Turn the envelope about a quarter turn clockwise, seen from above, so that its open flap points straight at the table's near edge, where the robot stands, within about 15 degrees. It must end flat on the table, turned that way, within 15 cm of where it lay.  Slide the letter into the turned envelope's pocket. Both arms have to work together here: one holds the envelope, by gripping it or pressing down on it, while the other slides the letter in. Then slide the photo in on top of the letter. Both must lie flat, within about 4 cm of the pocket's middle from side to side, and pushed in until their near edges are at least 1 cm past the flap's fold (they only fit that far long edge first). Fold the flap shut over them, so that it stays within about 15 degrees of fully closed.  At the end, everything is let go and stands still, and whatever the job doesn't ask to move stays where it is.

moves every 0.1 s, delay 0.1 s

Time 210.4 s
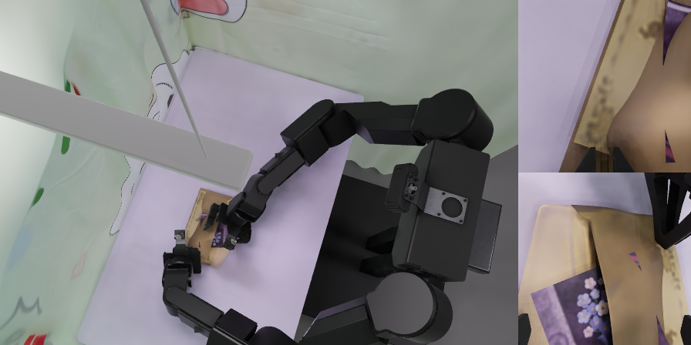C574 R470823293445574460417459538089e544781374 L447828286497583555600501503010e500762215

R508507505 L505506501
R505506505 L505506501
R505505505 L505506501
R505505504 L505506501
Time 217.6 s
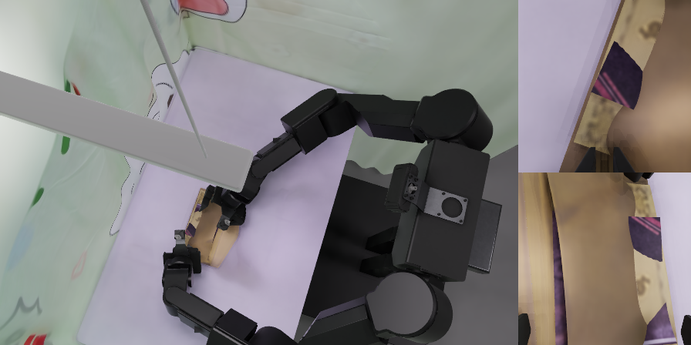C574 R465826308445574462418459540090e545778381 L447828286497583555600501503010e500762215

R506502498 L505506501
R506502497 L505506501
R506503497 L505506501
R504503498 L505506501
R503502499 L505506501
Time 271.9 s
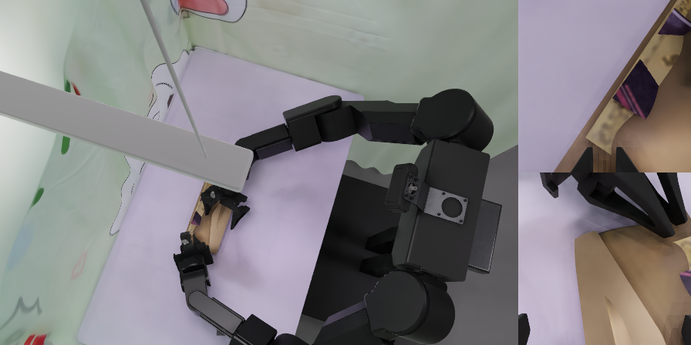C574 R470823303472556422416525548090e548782379 L450828294481563575597500524013e511773209

R504508500 L502506499
R504508500 L502506499
R504507500 L502506499
R504507499 L502506499
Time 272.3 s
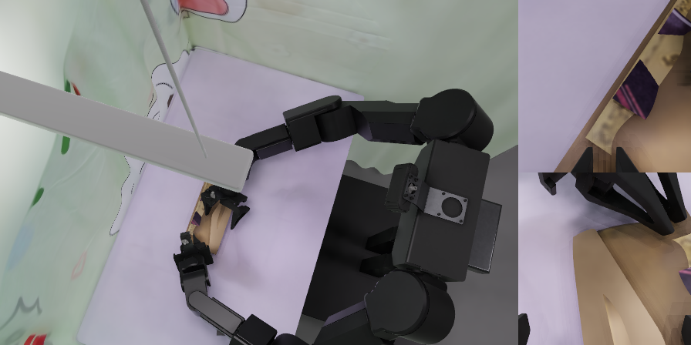C574 R470823304472556422416525549090e548782379 L450828294481563575597500524013e511773209

R504507499 L502506499
R504505499 L502506499
R503504500 L502506499
R502503500 L502506499
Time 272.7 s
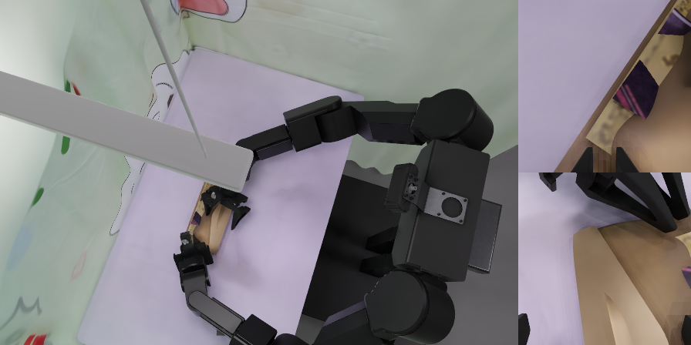C574 R471824303472557423416524549090e548782378 L450828294481563575597500524013e511773209

R502503500 L502506499
R502503500 L502506499
R502503500 L502506499
R502502500 L502506499
R502502500 L502506499
R502502500 L502506499
R501502500 L502506499
R502502500 L502506499
R501502500 L502506499
R501502500 L502506499
R501502500 L502506499
R501502500 L502506499
R503501499 L502506499
R504501499 L502506499
R506501498 L502506499
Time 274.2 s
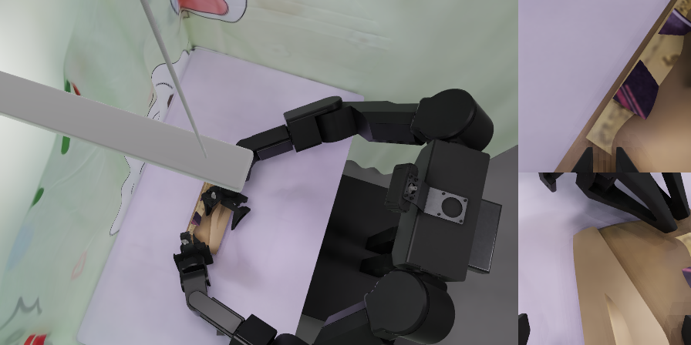C574 R471824303471556423417525549090e549783378 L450828294481563575597500524013e511773209

R509500497 L502506499
R511500495 L502506499
R511500495 L502506499
R509498497 L502506499
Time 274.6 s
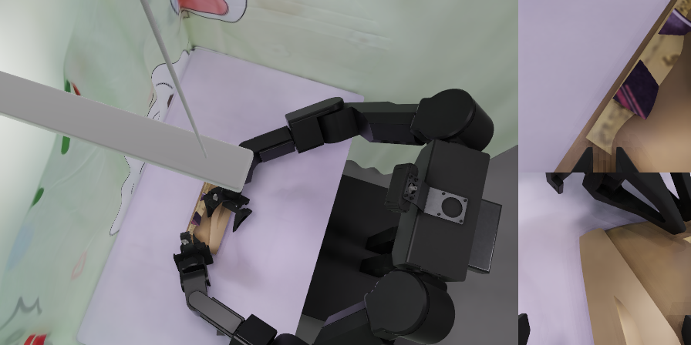C574 R472824301471556423417525549090e550784378 L450828294481563575597500524013e511773209

R508496498 L502506499
R509495499 L502506499
R508492499 L501506499
R507490499 L501506498
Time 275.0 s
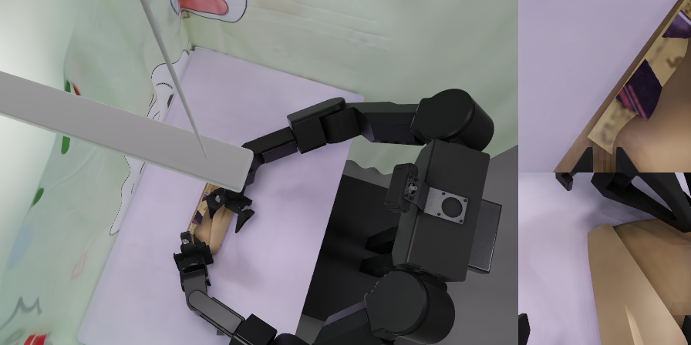C574 R475824301472558423417525549090e552785379 L450828294481563575597500524013e511773209

R506487498 L501506498
R505485500 L501506498
R504483500 L501506498
R504481500499500503500 L501506498
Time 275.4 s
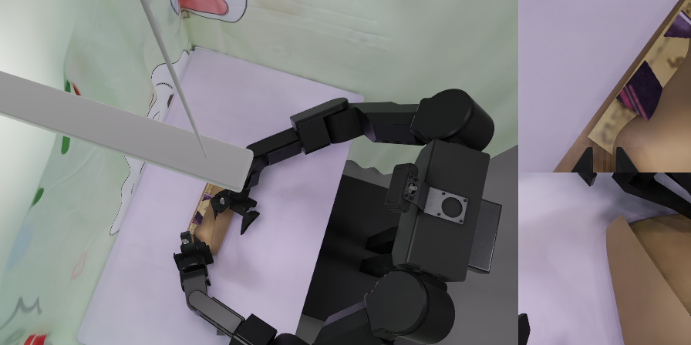C574 R479823299474558423416526548090e554787379 L450828294481563575597500524013e511773209

R504479500499500503500 L501506498
R506479499498500504500 L501506498
R506479499498500504500 L501506498
R507480499499500504500 L501506498
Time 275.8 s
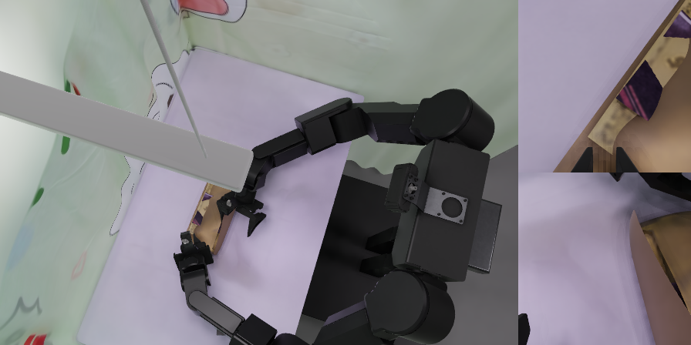C574 R484822298475558423416527548090e558789380 L450828294481563575597500524013e511773209

R505480500499500504500 L501506498
R506482499499500504500 L501506498
R505484500499501504500 L501506498
R502485501499500504500 L501506498
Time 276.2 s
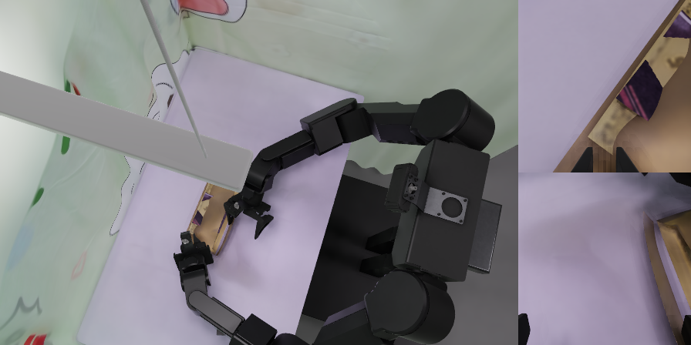C574 R489821296475558423417528548090e561792381 L450828294481563575597500524013e511773209

R500486502499500504500 L501506498
R497487504500500504500 L501506498
R499489503500500504500 L501506498
R498490504500501504500 L501506498
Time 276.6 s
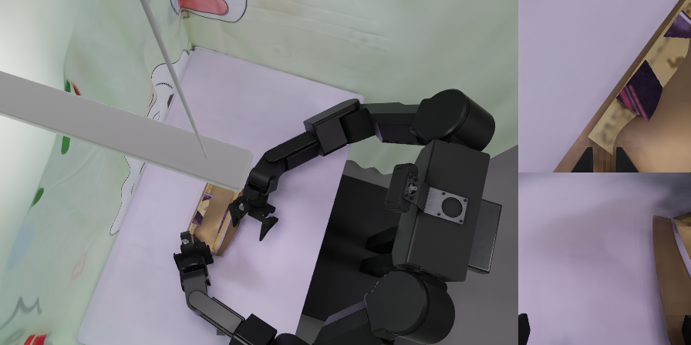C574 R492821295475557422416528547090e564793381 L450828294481563575597500524013e511773209

R498490504500501504500 L501506498
R498490503500500504500 L501506498
R495488504500500504500 L501506498
R493487505500500504500 L501506498
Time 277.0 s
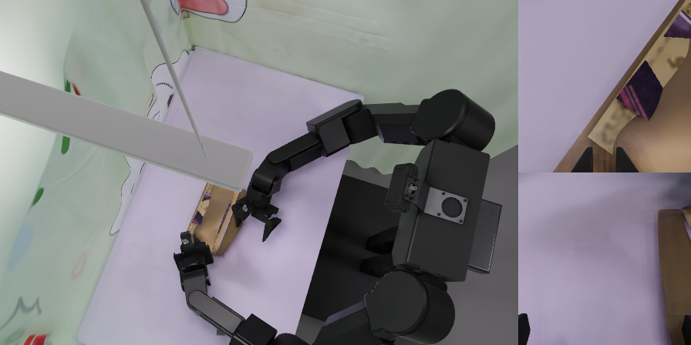C574 R494822294475558422416528548090e565794381 L450828294481563575597500524013e511773209

R493487505500500504500 L501506498
R493487505500501504500 L501506498
R493487505500501504500 L501506498
R493487504499500504500 L501506498
R493489504500500503500 L501506498
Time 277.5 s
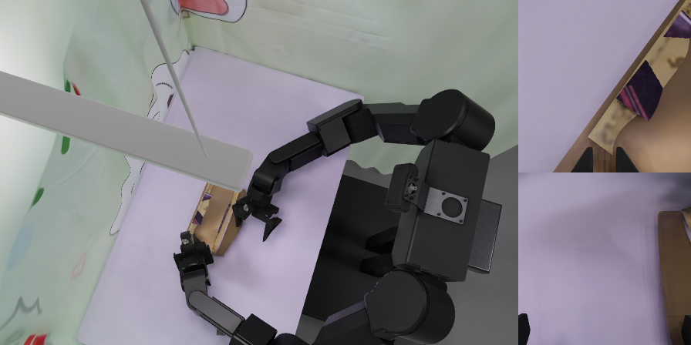C574 R494821295474557422416527548090e566794381 L450828294481563575597500524013e511773209

R494492503 L501506498
R495492502 L501506498
R497495501 L501506498
R499499501 L501506498
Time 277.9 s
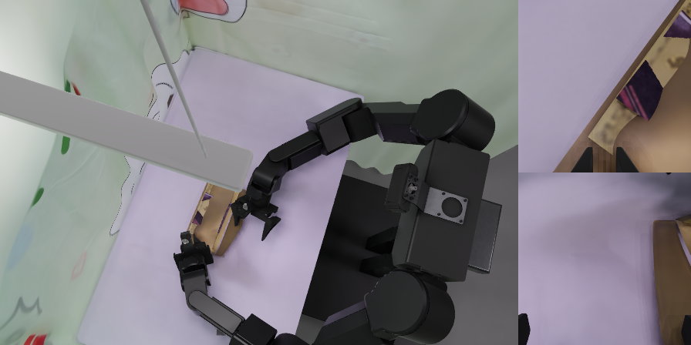C574 R493820295473557422416525548090e565793382 L450828294481563575597500524013e511773209

L501506498
L501506498
L501506498
R499497500 L501506498
R498494500500502500500 L501506498
R494489501501503501500 L501506498
R491486502502503502500 L501506498
R481488510506501506500 L501506498
